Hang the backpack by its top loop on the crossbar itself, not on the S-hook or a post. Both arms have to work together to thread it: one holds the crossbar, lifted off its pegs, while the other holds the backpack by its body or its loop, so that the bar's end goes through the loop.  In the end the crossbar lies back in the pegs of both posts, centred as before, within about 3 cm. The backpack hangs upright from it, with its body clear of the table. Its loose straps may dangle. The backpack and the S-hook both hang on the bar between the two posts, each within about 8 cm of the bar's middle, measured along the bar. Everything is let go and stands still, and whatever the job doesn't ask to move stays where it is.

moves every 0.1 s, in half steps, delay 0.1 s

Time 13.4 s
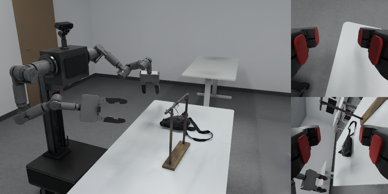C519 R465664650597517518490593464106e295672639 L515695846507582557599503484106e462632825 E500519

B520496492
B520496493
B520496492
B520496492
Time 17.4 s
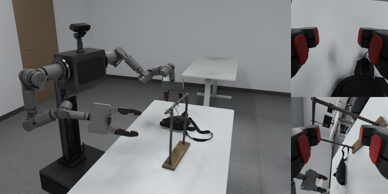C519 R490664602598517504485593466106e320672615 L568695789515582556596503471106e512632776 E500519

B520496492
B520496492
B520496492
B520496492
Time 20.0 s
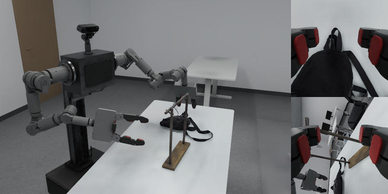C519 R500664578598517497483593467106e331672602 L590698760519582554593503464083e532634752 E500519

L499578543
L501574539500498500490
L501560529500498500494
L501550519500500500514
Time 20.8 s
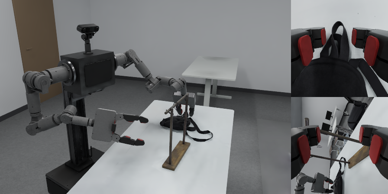C519 R500664577598517497483593467106e331672602 L590720770518582554593504463054e527643760 E500519

L500500500500500500460
L500498500500500500476
L500500500500500500494
hold
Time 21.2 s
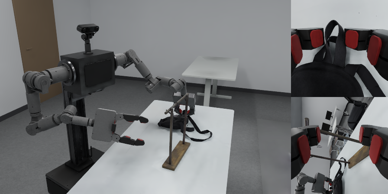C519 R500664577598517497483593467106e331672602 L590720770518582554593503464013e527644760 E500519

hold
hold
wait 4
L500498500500500500540
L500498500500500500540
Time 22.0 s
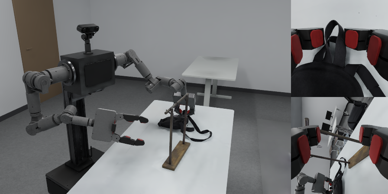C519 R500664577598517497483593467106e331672602 L590720770518582554593503464032e527644760 E500519

L500498500500500500540
L500498500500500500538
L500500500500500500540
L500500500500500500507
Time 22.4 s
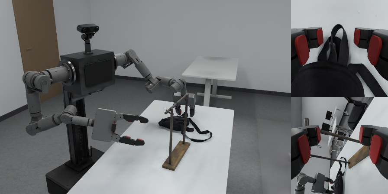C519 R500664577598517497483593467106e331672602 L590720770518582554593504463087e527644760 E500519

hold
hold
L500498500500500500507
hold
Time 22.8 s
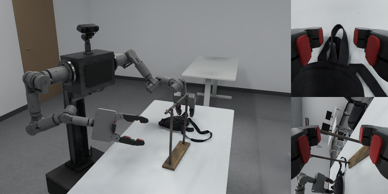C519 R500664577598517497483593467106e331672602 L590720770518582554593504463075e527644760 E500519

L500500500500500500508
hold
hold
L500498500500500500510
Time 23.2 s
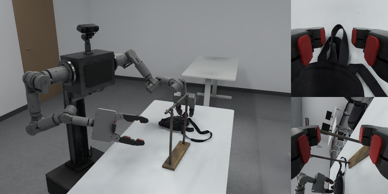C519 R500664577598517497483593467106e331672602 L590720770518582554593504463089e527644760 E500519

hold
hold
hold
hold
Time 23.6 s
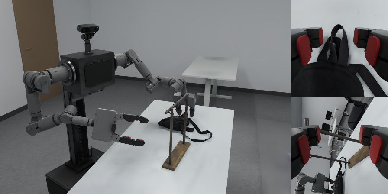C519 R500664577598517497483593467106e331672602 L590720770518582554593504463074e527644760 E500519

L500500500500500500508
hold
hold
L500498500500500500506
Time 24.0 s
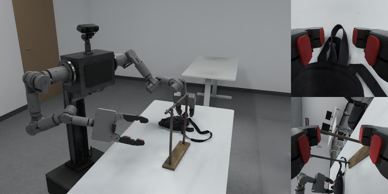C519 R500664577598517497483593467106e331672602 L590720770518582554593504463089e527644760 E500519

hold
L500500500500500500508
hold
hold
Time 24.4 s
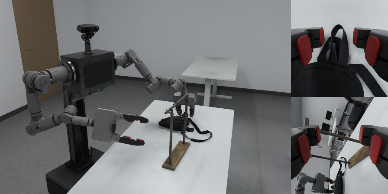C519 R500664577598517497483593467106e331672602 L590720770518582554593504463079e527644760 E500519

L500498500499498498509
hold
L500500500500500500507
hold
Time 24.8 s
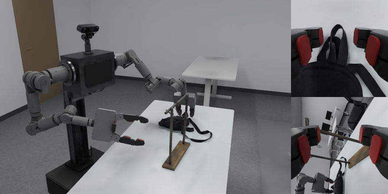C519 R500664577598517497483593467106e331672602 L591720769519582554593503464087e527644760 E500519

hold
L500498500500500500511
hold
hold
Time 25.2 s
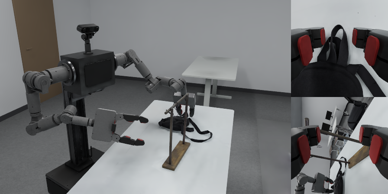C519 R500664577598517497483593467106e331672602 L591720769518582554593503464085e527644760 E500519

hold
hold
L500500500500500500508
hold
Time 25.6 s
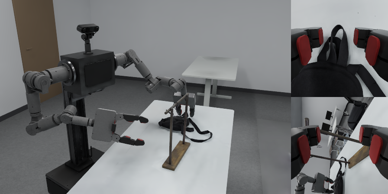C519 R500664577598517497483593467106e331672602 L591720769519582554593503464082e527644760 E500519

hold
L500500500500500500507
hold
L500498500500500500506
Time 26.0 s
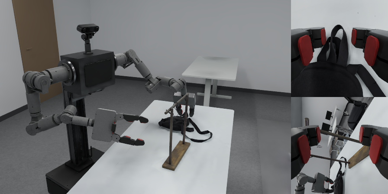C519 R500664577598517497483593467106e331672602 L591720769519582554593503464089e527644760 E500519

L500496500
L500494500
L500492500500500500511
L500492500
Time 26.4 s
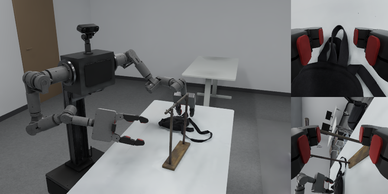C519 R500664577598517497483593467106e331672602 L590719769518582554593503464083e527643760 E500519

L501494502
hold
hold
L500498500500500500511
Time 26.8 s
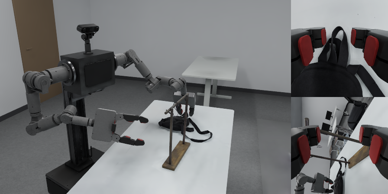C519 R500664577598517497483593467106e331672602 L590719770518582554593503464089e527643760 E500519

hold
hold
hold
hold
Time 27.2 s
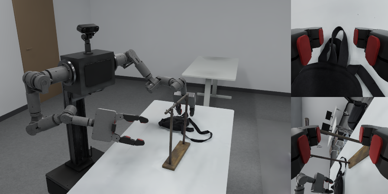C519 R500664577598517497483593467106e331672602 L590719770518582554593503464082e527643760 E500519

L500500500500500500511
hold
hold
hold
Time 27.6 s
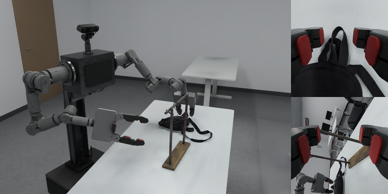C519 R500664577598517497483593467106e331672602 L590719770518582554593503464089e527643760 E500519

hold
L499500498500500500509
hold
hold
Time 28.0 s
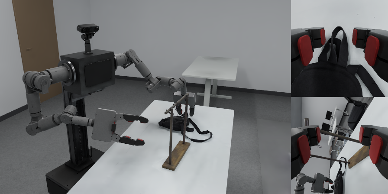C519 R500664577598517497483593467106e331672602 L590719770518582554593503464086e527643760 E500519

hold
hold
L500498500500500500511
hold
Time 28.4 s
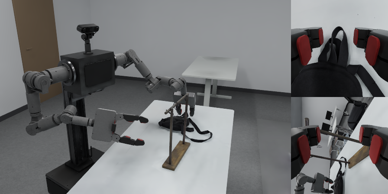C519 R500664577598517497483593467106e331672602 L590719770518582554593503464080e527643760 E500519

hold
L500500500500500500505
hold
L500498500500500500510
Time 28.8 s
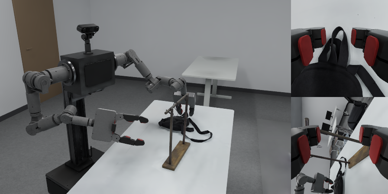C519 R500664577598517497483593467106e331672602 L590719770518582554593503464089e527643760 E500519

hold
hold
L500500500500500500507
hold
